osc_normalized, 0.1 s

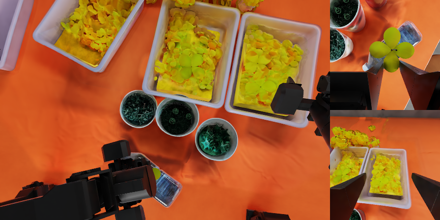R 347 -305 287, 76 1 -65, 1 -100 -1, 85. L 92 54 151, 9 -26 -96, -93 -36 1, 27. Camera 156 -6 842, 17 1 -99, 12 -99 1

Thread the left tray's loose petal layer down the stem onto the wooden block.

[0.000, 0.000, 0.000, 0.000, 0.000, 0.000, -0.97, 0.003, 0.001, -0.019, 0.000, 0.000, 0.000, 0.43]
